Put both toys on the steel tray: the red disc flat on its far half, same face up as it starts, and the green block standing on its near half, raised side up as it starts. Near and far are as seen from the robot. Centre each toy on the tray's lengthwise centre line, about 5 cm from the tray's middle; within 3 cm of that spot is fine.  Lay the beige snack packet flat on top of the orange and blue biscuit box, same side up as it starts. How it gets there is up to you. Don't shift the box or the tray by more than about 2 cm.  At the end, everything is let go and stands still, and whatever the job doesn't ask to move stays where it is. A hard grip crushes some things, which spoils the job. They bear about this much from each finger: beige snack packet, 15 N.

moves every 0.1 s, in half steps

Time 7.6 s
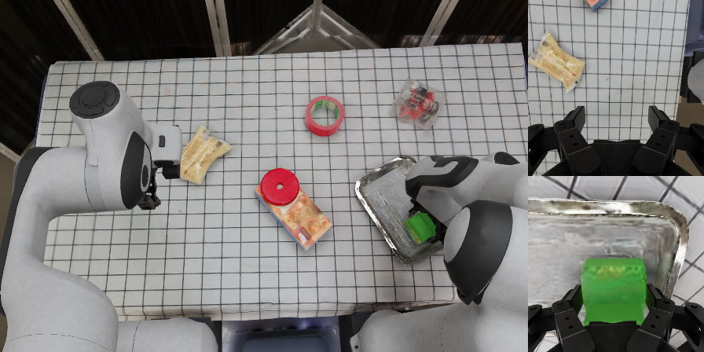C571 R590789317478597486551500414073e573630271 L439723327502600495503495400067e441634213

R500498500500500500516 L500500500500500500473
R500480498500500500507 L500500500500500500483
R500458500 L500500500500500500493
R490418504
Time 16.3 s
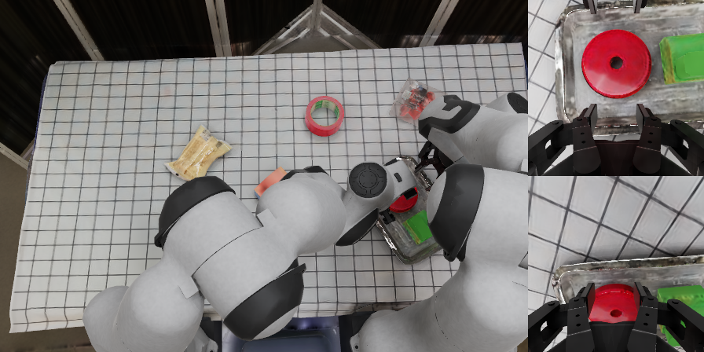C571 R595782347472595487542500409045e572635285 L565781332528595513542501409045e482646278

R508464500 L490464496
R506472500 L492474498
R504488498 L494492498
R502496500
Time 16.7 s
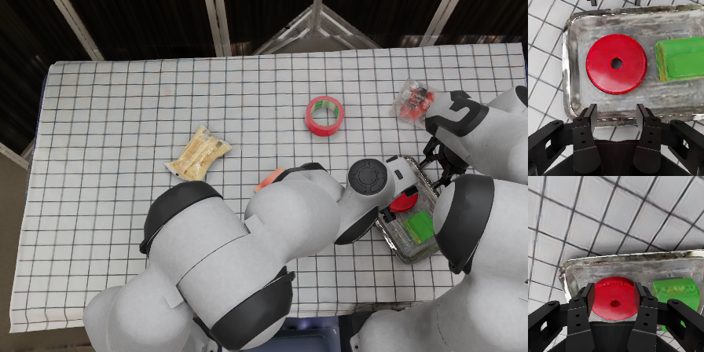C571 R596777347472595487542500409045e572634281 L564777332528595513542500409045e479643276

hold
hold
hold
hold
R502496498500500500540 L486488505498498500540
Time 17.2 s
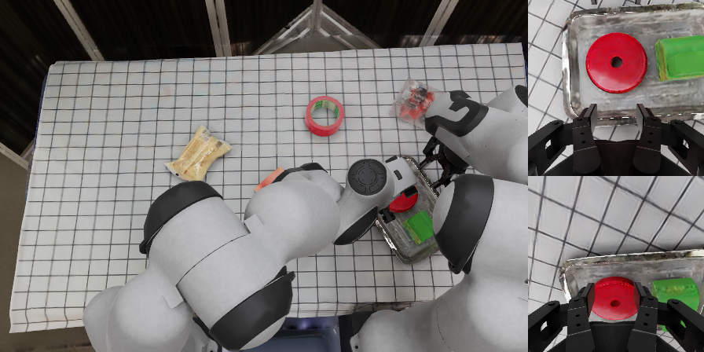C571 R596777347472595487542499409046e572633281 L563777332528595513542500409047e478642276

R502492500500502500540 L472478509498496500540
R500484500500504500537 L433468519496494504537
R498478500500504500528 L409466522496490506527
R498472498500506500519 L387472529494486506518
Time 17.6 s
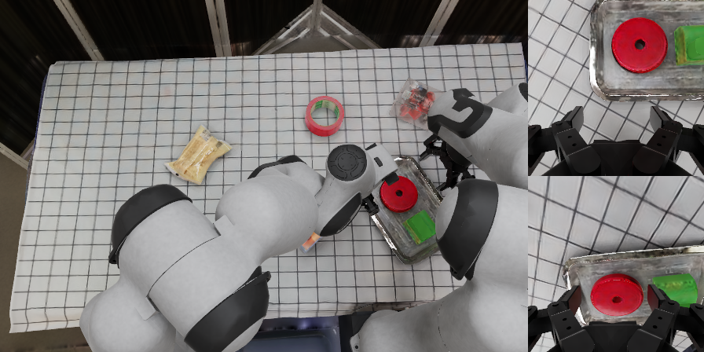C571 R596774347472595487539499408079e573632279 L549771337525596512548499412080e470637273

R500470498500508500510 L380478533494482508509
R500464498500512500500 L376490532492480510500
R498460500500514500500 L380492535494480510500
R498458500500514500500 L380496533492478510500
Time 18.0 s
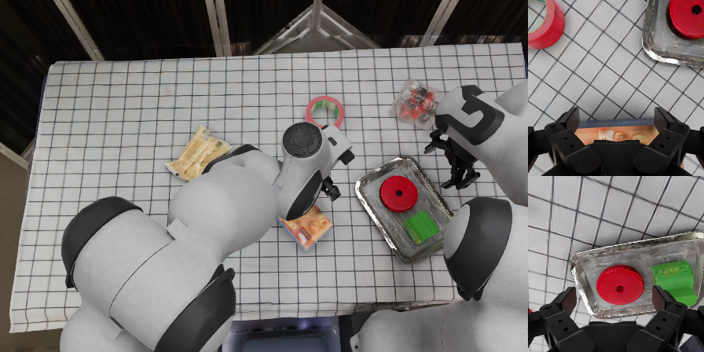C571 R596766348471595490530499405085e573630272 L523768345517598510562497421085e460633270

R498458500500516500500 L378498532492478510500
R500462500500516500500 L378498534492478510500
R500464500500514500500 L380498535492478510500
R500466502500514500500 L378500532491478512500
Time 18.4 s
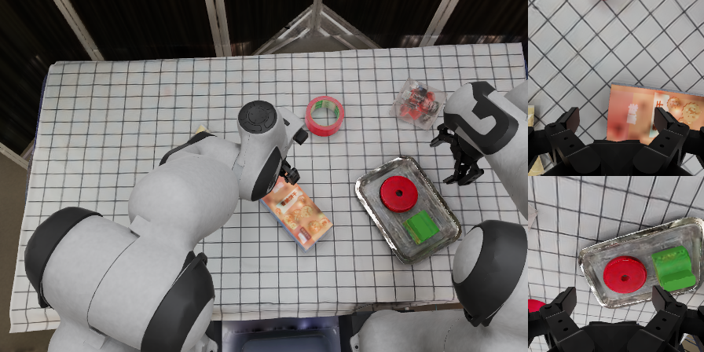C571 R596759349470595494519500402085e574629264 L497768352509599506575497434085e453631270

R500468504500512500500 L378498534492478510500
R500470504500510500500 L380500537494480510500
R500472502500510500500 L380502537494482508500
R500476502500508500500 L386510535494486508500
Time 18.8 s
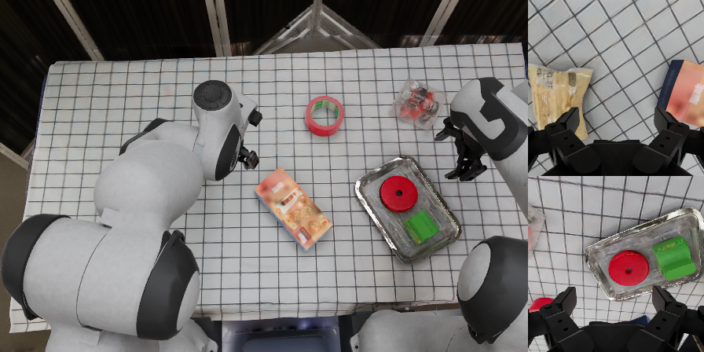C571 R596753350469595496511500401085e574628260 L471769360503600502584499446085e448631272

R500478502500506500500 L390516533494490506500
R500482502 L407524530496494504500
R500482502500504500500 L421530526
R500484502 L451540518
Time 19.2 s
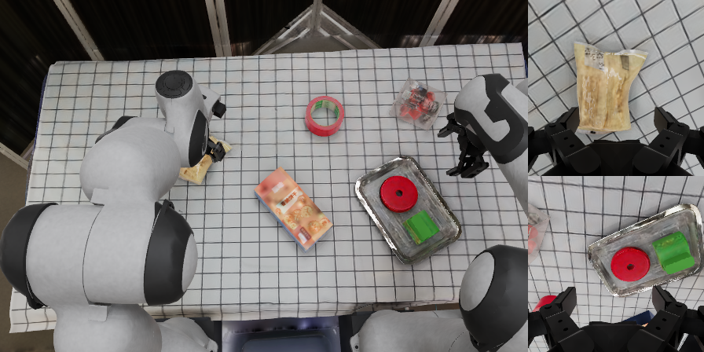C571 R596749350469595497508500400085e574628258 L452774365500600499586499449085e447633278

R500486502500502500500 L471548513
R500490500 L494540506
R500492500500502498500 L500528504
R500494500 L502510502
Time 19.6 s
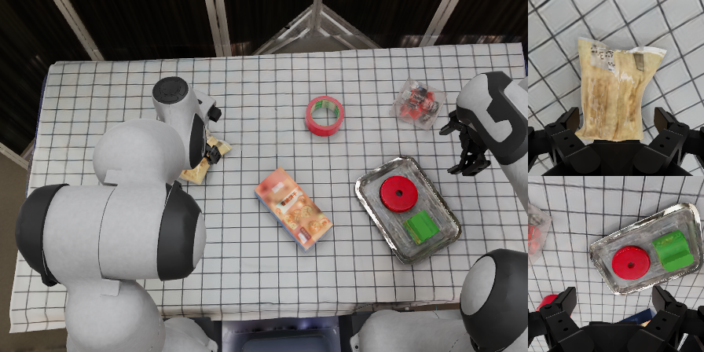C571 R596747351469595497507499400085e574628257 L450781366500600499586499449085e449636285

hold
hold
hold
hold
L498506500
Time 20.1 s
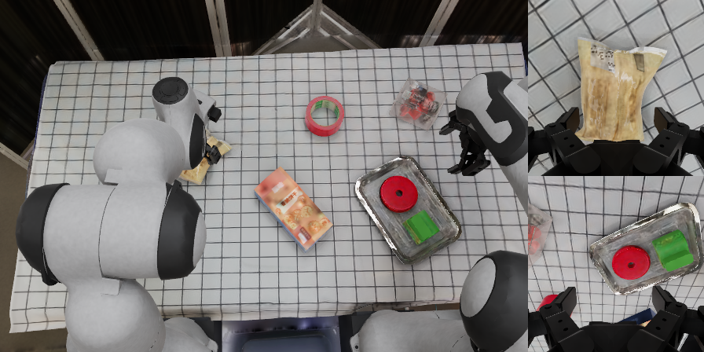C571 R596747351469595497507499400085e574628256 L450781366500600499586499449085e449637285

L498512502
L496518504
L498514504500502500500
L500510502
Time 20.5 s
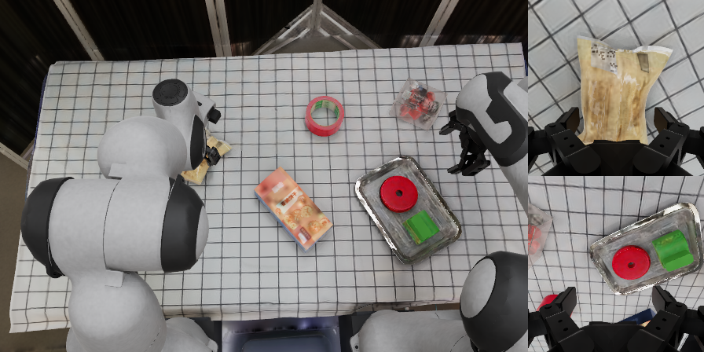C571 R596747351469595498507500400085e574628256 L449784366500600499586499449085e449638287

L500510500
L500516500
L500518500
L500516502
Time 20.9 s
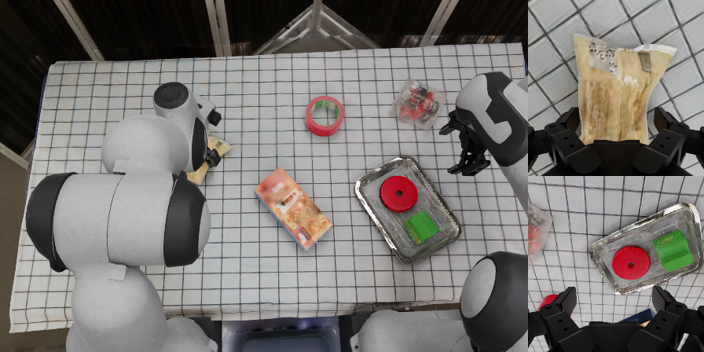C571 R596747351469595498507500400085e574628256 L449787366500600499586499449085e450639289

L502514502
L500514502
L500516500
L500516500
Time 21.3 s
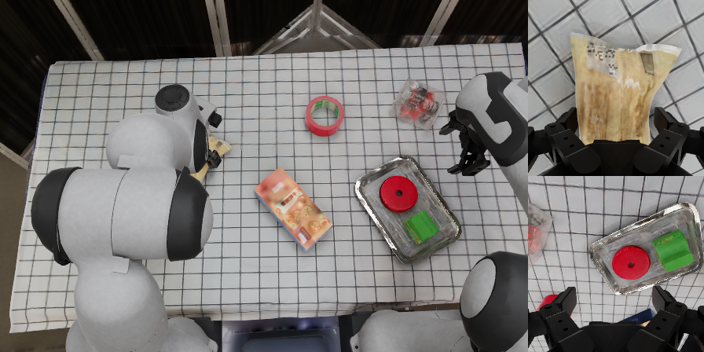C571 R596747351469595498507500400085e574628256 L449789366500600499586499449085e450640291

L500516500
L502516502
L500510502
L500504502
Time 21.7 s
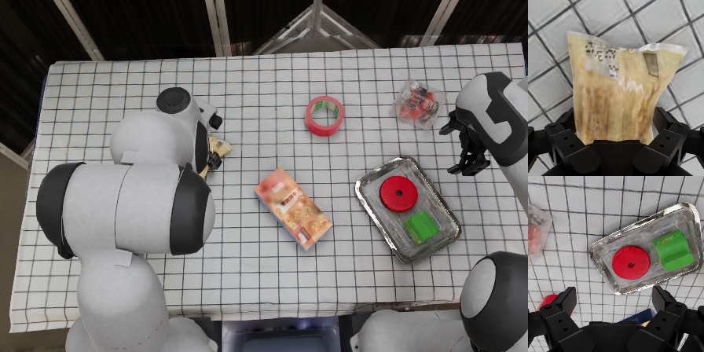C571 R596747351469595498507500400085e574628256 L449792366500600499586499449085e451642293

hold
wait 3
L500500498500500500494
L500498498500500500494
hold
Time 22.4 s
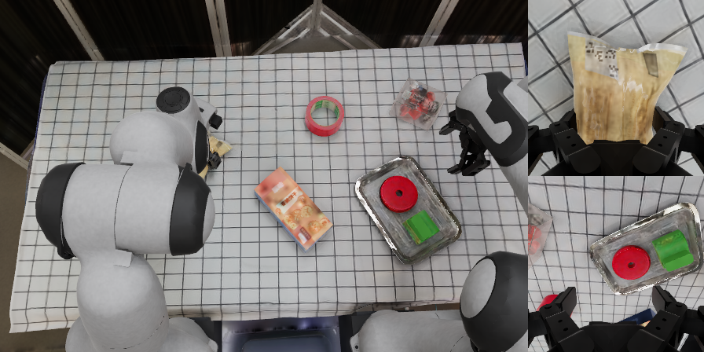C571 R596747351469595498507500400085e574628256 L449792367501600499586499449079e451642293

hold
L500494500
L500488500
L500472500
L498460500
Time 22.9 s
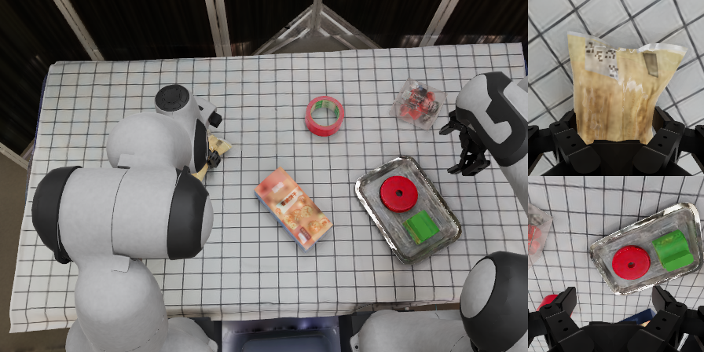C571 R596747351469595498507500400085e574628256 L449789367501600499586499448079e450640291

L498446498
L498442498
L500450498
L500462498
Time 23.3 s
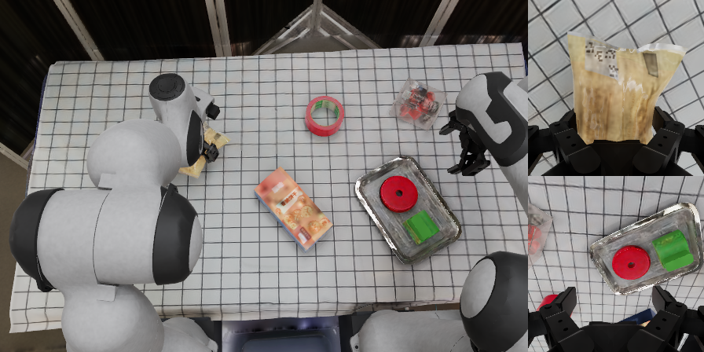C571 R596747351469595498507500400085e574628256 L449778367501600499586499448079e448635283

L498484500
L498496500
hold
hold
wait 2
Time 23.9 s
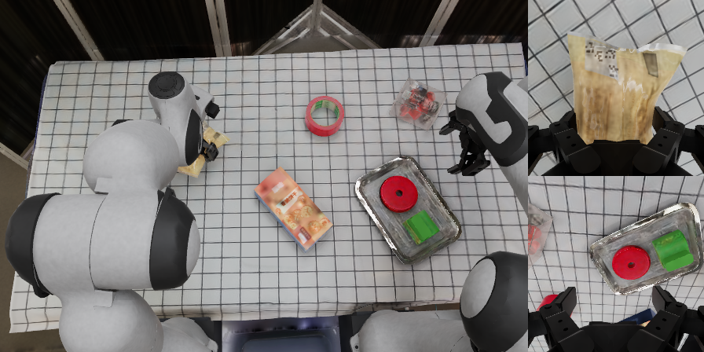C571 R596747351469595498507500400085e574628256 L449777366501600499586499448079e447635281

L502486500500494502500
L504470498500490502500
L529458481500478500500
L550458466500468500500
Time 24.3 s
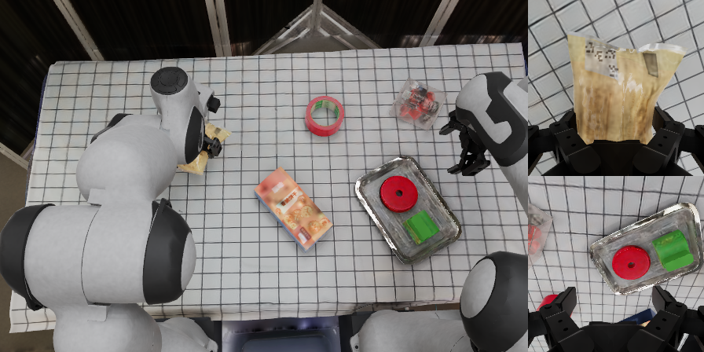C571 R596747351469595498507500400085e574628256 L453771365500600500592500460079e446633276

L576472449500454500500
L591482444500440500500
L591490442500434500500
L587492444500432502500
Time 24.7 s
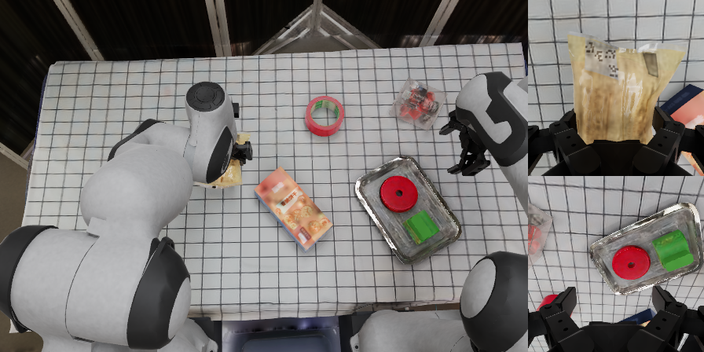C571 R596747351469595498507500400085e574628256 L471767354500600499600500505079e446630268

L584496448500432502500
L586498448500432500500
L593502442500432500500
L597504440502432500500
